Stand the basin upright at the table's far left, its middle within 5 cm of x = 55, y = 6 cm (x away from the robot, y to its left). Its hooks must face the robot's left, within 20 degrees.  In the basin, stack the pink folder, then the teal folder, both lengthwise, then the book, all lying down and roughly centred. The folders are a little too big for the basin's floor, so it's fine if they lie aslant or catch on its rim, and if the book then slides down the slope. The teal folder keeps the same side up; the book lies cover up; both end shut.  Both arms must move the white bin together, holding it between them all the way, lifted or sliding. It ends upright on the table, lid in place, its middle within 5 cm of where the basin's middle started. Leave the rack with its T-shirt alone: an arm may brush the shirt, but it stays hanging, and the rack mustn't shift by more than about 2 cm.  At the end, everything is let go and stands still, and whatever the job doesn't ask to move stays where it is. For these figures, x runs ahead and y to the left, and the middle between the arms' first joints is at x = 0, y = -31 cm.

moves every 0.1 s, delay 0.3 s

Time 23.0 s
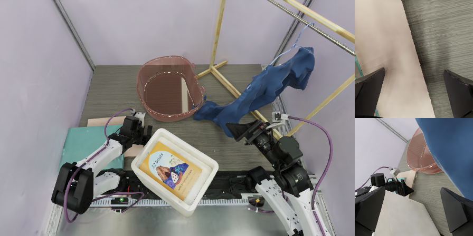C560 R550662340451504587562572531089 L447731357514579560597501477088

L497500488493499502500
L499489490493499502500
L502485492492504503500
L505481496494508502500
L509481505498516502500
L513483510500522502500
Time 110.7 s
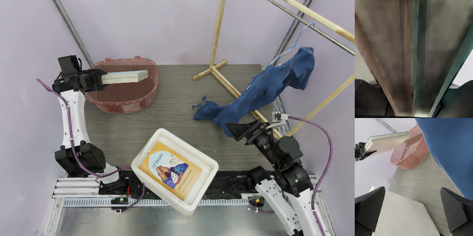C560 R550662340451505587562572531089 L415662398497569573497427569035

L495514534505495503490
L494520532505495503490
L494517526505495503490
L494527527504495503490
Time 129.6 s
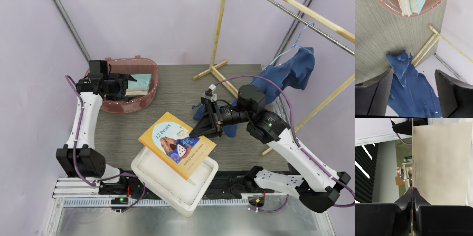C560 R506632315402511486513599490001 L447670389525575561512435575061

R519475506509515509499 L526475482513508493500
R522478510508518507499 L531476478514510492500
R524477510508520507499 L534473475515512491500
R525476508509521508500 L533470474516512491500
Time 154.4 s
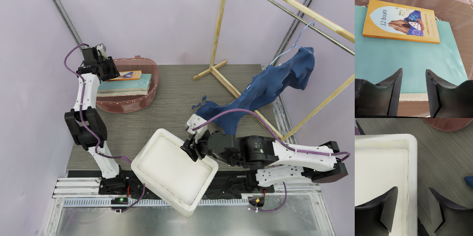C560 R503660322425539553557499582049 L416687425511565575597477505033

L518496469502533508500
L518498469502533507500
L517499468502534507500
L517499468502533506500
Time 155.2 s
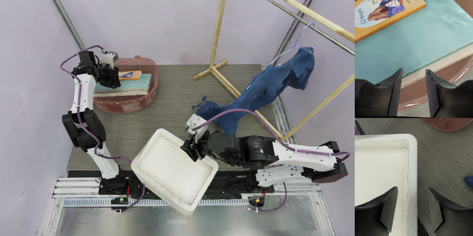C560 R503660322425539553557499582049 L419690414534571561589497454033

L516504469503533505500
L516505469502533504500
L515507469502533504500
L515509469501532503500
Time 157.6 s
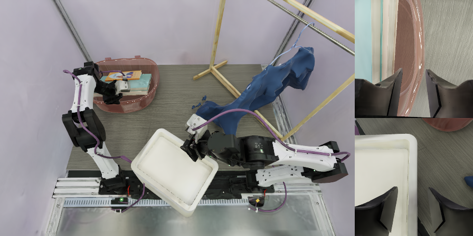C560 R503660322425539553557499582049 L423699394553582522513517402033

hold
hold
hold
hold
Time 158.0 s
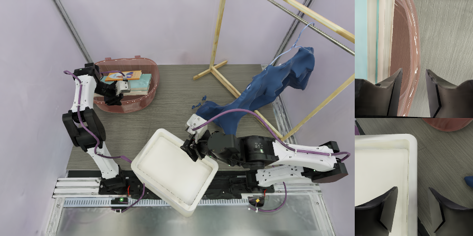C560 R503660322425539553557499582049 L425699393556580521513516402033

L498505502500502501512
L496511503500503501512
L496516503500504501509
L496520504500504501500
L495521505501503501500
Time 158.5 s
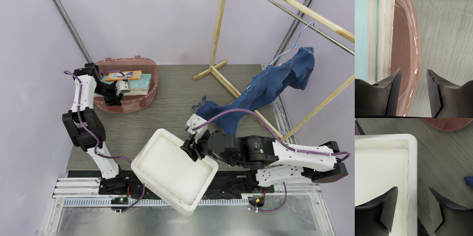C560 R503660322425539553557499582049 L425700393556580520513516402040

L495519507503502501500
L495518507503501501500
L496515508504501501500
L496512508504501501500
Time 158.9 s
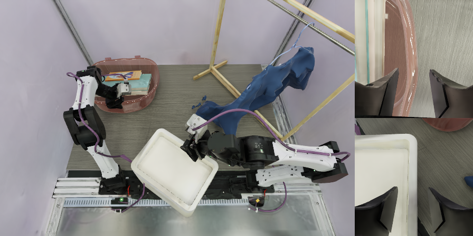C560 R503660322425539553557499582049 L425705393557581517511513401045

L496509508504501501500
L496508507503501501500
L496509507
L497510506
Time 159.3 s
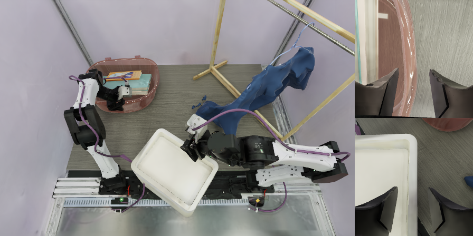C560 R503660322425539553557499582049 L425710393557581517510514401045

L497511506
L497508505
L497505505
L497503505
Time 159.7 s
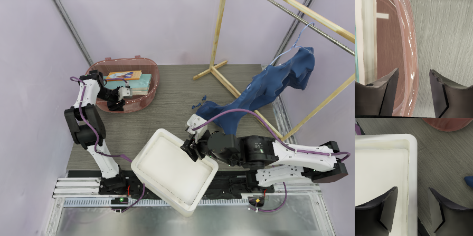C560 R503660322425539553557499582049 L424712394557581517510514401045

L497502504
L497501504
L497502503
L497502503
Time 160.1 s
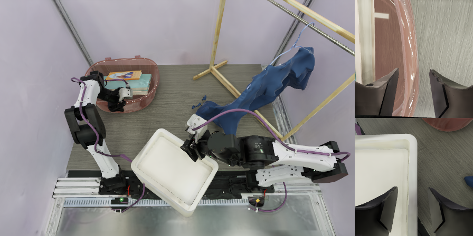C560 R503660322425539553557499582049 L424713394557581517510514402045

L498501502
hold
hold
hold
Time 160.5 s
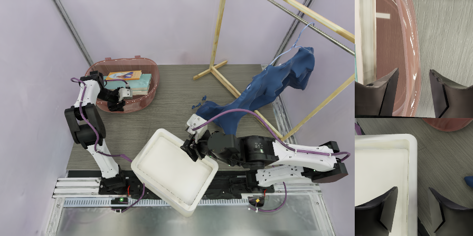C560 R503660322425539553557499582049 L424713395557580518509515402045

hold
L500500500500500500460
L500500500500500500460
L500500500500500500467
L500500499499499500483
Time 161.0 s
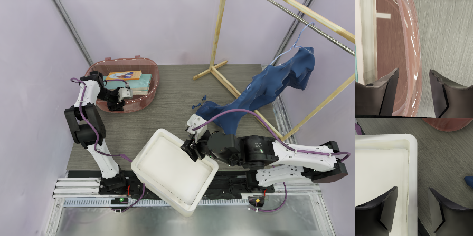C560 R503660322425539553557499582049 L424714395556580518509516402039

L500500499499499500483
L500500499499499500483
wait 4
L510500501500492500490
L520500504500484499490
L527500507500476499490
L531500511499472499490
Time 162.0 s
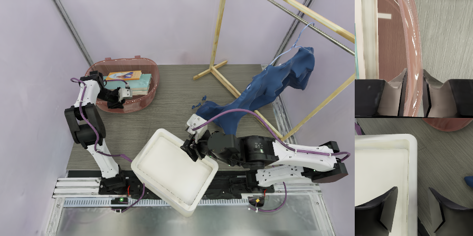C560 R503660322425539553557499582049 L424714395556580519509517402018

L531500516499470498490
L530500520499468498490
L527500522499467498490
L525500524500466498490
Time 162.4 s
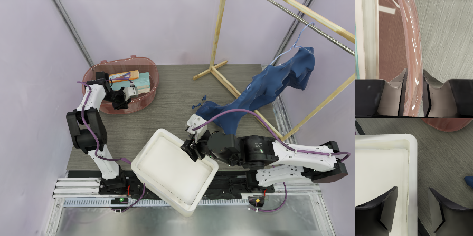C560 R503660322425539553557499582049 L431714396553580529525518405018

L522500526500465498490
L519500527500464498490
L516500530501464498490
L513501533501463498490
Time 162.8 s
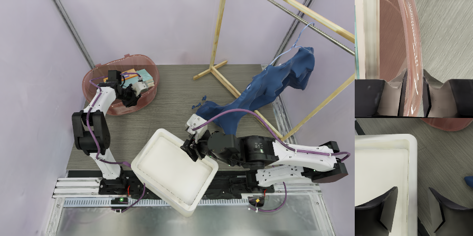C560 R503660322425539553557499582049 L440713402545580541547517413018

L510500537502462498490
L508501540502462498490
L505501542503462499490
L504501542503463499490
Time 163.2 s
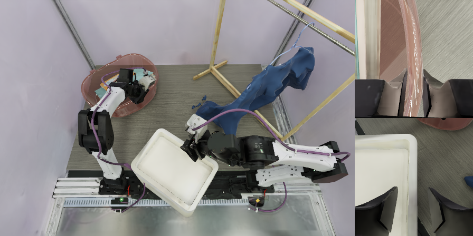C560 R503660322425539553557499582049 L448713407534579550567517428018

L501501543504463499490
L498502542504463500490
L495502539503464500490
L493502534503467500490
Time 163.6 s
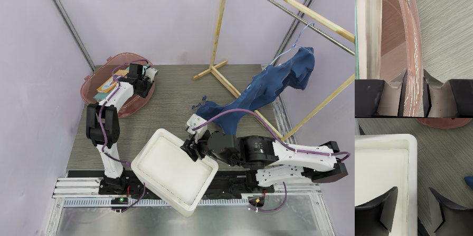C560 R503660322425539553557499582049 L452713418520579558584516449018

L491503528502471501490
L491503517502477501490
L490503514502480501490
L490504512502482502490
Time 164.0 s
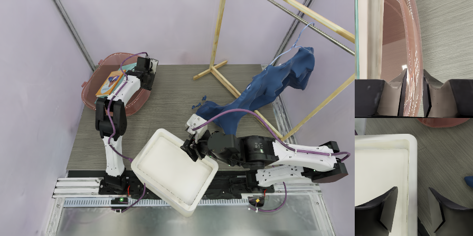C560 R503660322425539553557499582049 L454713428507578563594516470018

L490504514502481502490
L490504514502482502490
L490504514502482502490
L490504513502483502490
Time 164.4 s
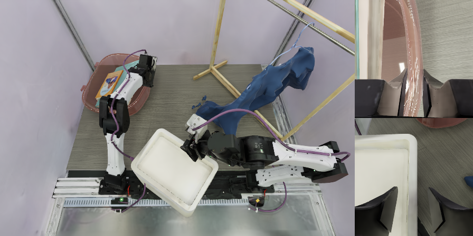C560 R503660322425539553557499582049 L453713432498577563597516483018

L490504512502484502490
L491504509502486502490
L492504506502489503490
L492504505502490503490
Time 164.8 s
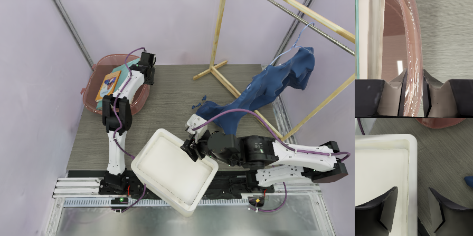C560 R503660322425539553557499582049 L453713435493577563598516490018

L492504504502491503490
L492504504502491503490
L492504504502491503490
L492504504502491502490
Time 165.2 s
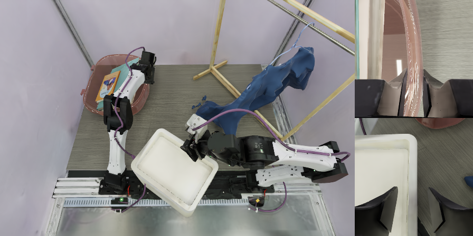C560 R503660322425539553557499582049 L452713437491577563599516494018

L493504503501493502490
L494504502500494502490
L494504502500495502490
L495504501500496502490
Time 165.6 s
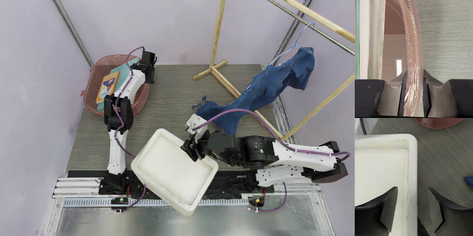C560 R503660322425539553557499582049 L452713437489577563599517497018

L496504499
L497504499
L496504499
L496500498499498501529
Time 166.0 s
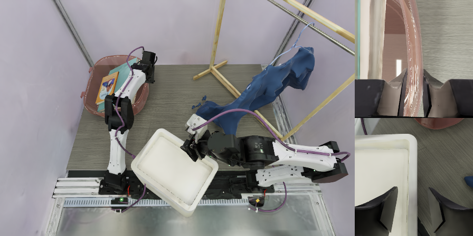C560 R503660322425539553557499582049 L452713438486576564598517501018

L497496497499498501529
L499485493499499502526
L504465491501503502500
L508445488504505501500
L514433484505507501500
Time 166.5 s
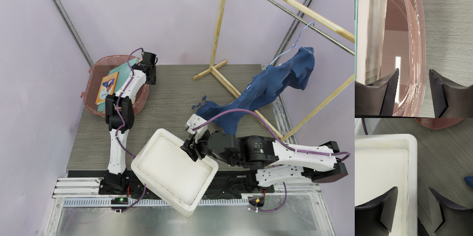C560 R503660322425539553557499582049 L451716437483578561598517506044

L524426469505509500500
L522428474507509500500
L526422466508510499500
L523429463507510499500
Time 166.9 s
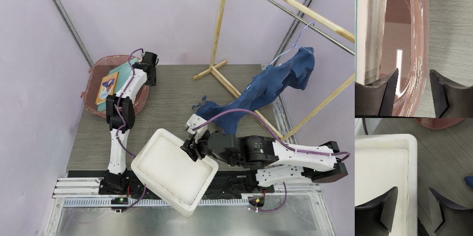C560 R503660322425539553557499582049 L451714432480581556598519507045

L523440457504510499500
L522447455503510500500
L515456465503509500500
L512456465504509500500
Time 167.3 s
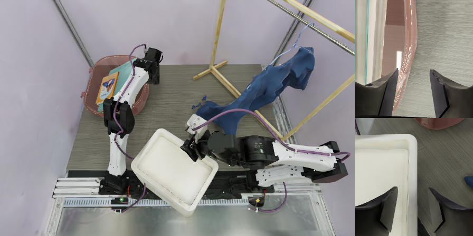C560 R503660322425539553557499582049 L458700424483579559598518504045

L511456463504509499500
L513454457504509499500
L512455465505509499500
L512454463506509498500
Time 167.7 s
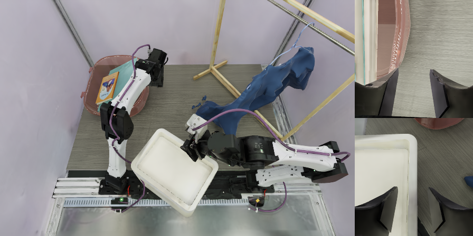C560 R503660322425539553557499582049 L463694414485580558598518501045

L511457461505509499500
L511459455504509499500
L510462463505509499500
L508462461505509498500
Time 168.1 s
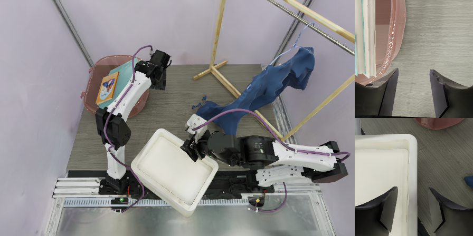C560 R503660322425539553557499582049 L468687404488580559599517498045

L506463459505509498500
L508463454505510498500
L507465461505509497500
L506465460506509497500
